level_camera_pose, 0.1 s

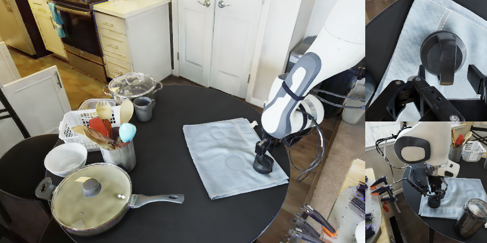R 316 725 670, -1 100 1, -76 0 -65, 60. Camera 823, -1 64 77, 100 1 0
R579681418499600501424500435060

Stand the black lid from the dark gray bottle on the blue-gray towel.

R579664417500600500424500435088
